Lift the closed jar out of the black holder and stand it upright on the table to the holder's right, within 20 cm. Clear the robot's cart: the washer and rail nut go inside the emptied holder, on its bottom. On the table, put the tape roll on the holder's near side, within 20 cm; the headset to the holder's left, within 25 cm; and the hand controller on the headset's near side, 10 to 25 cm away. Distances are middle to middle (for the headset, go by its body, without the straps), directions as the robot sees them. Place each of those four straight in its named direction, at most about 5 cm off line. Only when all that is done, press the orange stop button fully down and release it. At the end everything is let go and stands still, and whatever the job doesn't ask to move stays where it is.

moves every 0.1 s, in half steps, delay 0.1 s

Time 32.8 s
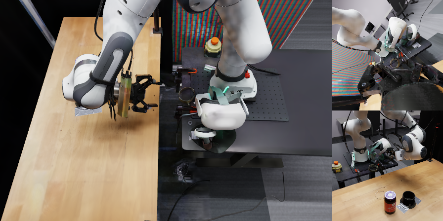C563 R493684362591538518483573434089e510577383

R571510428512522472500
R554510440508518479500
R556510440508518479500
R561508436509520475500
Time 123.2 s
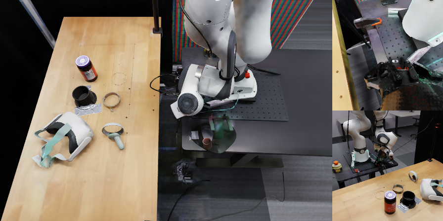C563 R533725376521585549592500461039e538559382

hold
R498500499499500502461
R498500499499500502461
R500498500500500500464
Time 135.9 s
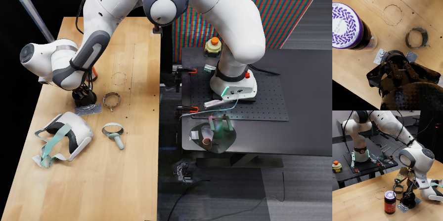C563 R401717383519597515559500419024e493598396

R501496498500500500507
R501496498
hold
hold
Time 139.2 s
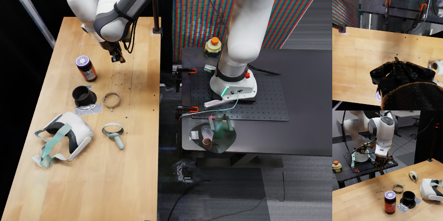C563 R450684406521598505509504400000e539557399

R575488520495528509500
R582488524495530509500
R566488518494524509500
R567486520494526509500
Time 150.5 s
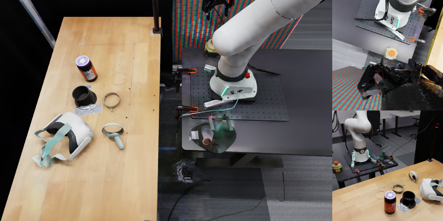C563 R557680466509595470404501473089e582555386

hold
hold
hold
hold
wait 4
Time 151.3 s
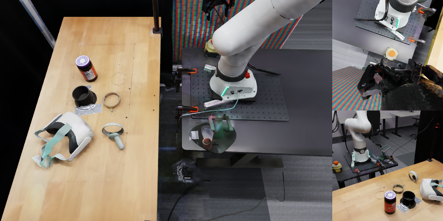C563 R558681466509595470404501473089e582555386

hold
hold
R501516496500500500460
R502534492500500500460
R503548488502500501460
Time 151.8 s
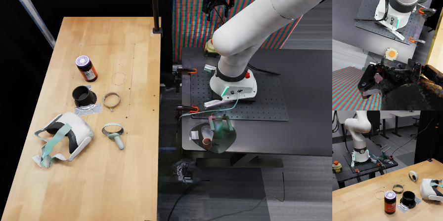C563 R558681465509595470404500473081e582555386

R506560487502500501460
R509564488500500500460
R511566489501500498460
R513564491499498498460
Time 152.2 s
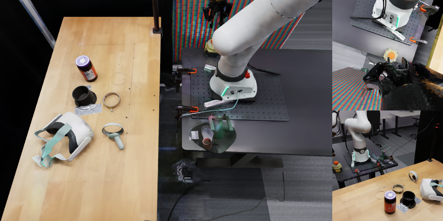C563 R557689462508595471404499473039e580554388

R515564492499498498461
R515562492501498498471
R515560492501498498480
R514546495501496498489
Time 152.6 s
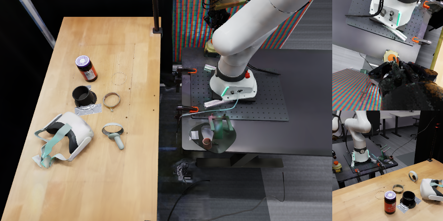C563 R558696460508595470403500474007e578553392

R513540497
R512536501
R512534501
R512528503
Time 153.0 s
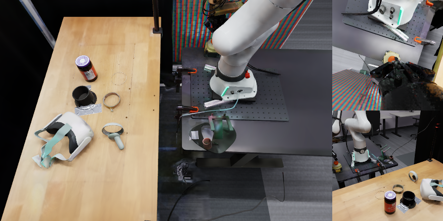C563 R558701458508595470403500474000e576553396

R511524505
R509522506
R508524508
R506524508
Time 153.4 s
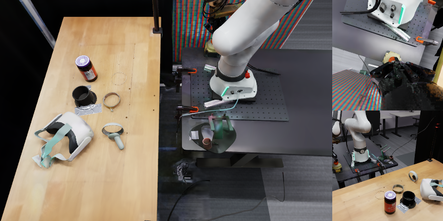C563 R559704458508595471403500474000e575553399

R507524506
R505524505
R503522505
R503518505
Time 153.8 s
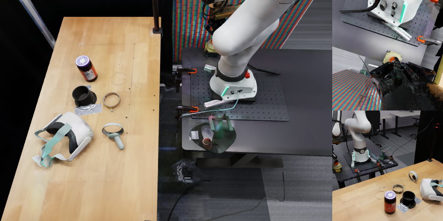C563 R559706458508595471404501474000e574553401

R503514505
R503514505
R503514505
R503514505
R503514505
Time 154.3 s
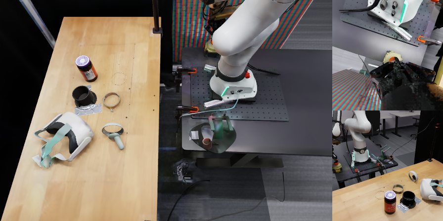C563 R559706458508595471404500473000e573553401

R503514505
R503514505
R503514505
R503514505
R503514505
R503514505
R502490509
R500468515
R498428524498498499540
R493392535498498499540
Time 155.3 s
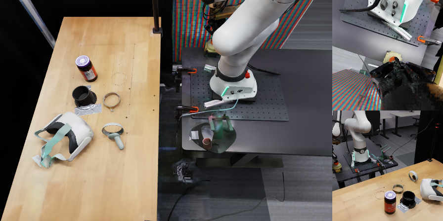C563 R559705458508595470404500473002e574553400

R487356546500498500540
R484338550502498501540
R489374534502500499540
R493418519502502499540
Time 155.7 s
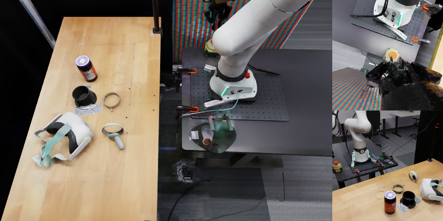C563 R558688465509595470404500472034e579554392

R497460503501502498540
R499482496499502498540
R501488496497502497533
R501488496497502497524
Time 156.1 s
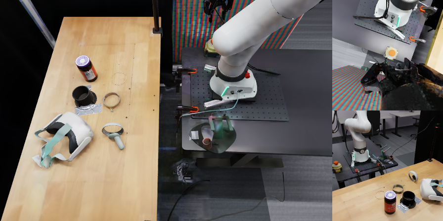C563 R557682466508595471404499472069e582555387

R500488500499502498515
R499490502501502498507
R499492502
R499496502
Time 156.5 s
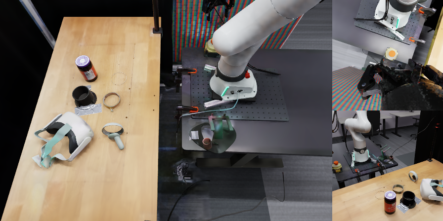C563 R558681466508595470404500473089e582555387

hold
hold
hold
hold
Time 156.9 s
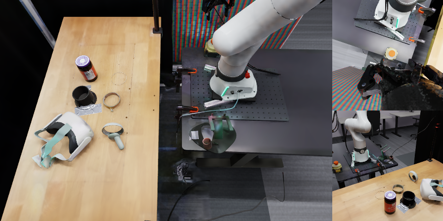C563 R557681466508595470404500473089e582555386

hold
hold
hold
hold
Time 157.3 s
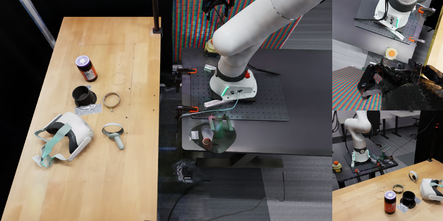C563 R557681466508595470404500473089e582555386

hold
hold
hold
hold
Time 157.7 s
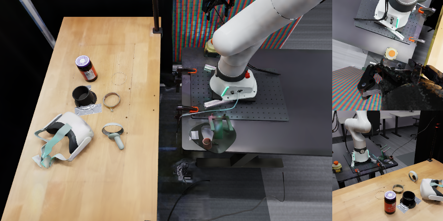C563 R557681466508595470404500473089e582555386

hold
hold
hold
hold
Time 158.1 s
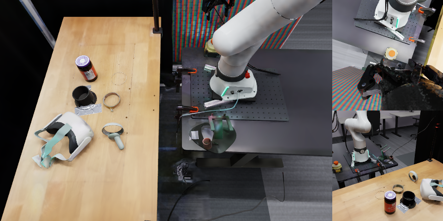C563 R557681466508595470404500473089e582555386

done
